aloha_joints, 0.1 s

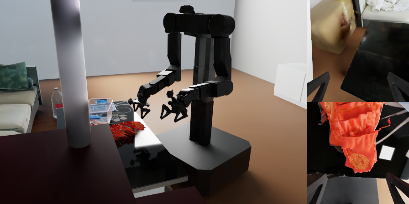R joints -5 -7 11 -74 11 -23 71, 481 -143 125, 18 -18 -97, -16 -98 15, 99. L joints 7 -10 1 86 0 -1 -35, 613 285 268, 84 10 -53, 1 -99 -17, 99. Torso joints 100. Base. Camera 1489 1202 820, -61 -72 -34, -76 64 0
[0.115, -0.169, 0.013, 1.501, -0.003, -0.020, -0.617, 0.99, -0.089, -0.114, 0.195, -1.292, 0.193, -0.397, 1.243, 0.99, 0.100, 0.000, 0.000, 0.000]

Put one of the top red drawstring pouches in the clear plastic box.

[0.115, -0.169, 0.013, 1.501, -0.003, -0.020, -0.617, 0.99, -0.107, -0.114, 0.191, -1.225, 0.181, -0.402, 1.218, 0.99, 0.100, 0.000, 0.000, 0.000]
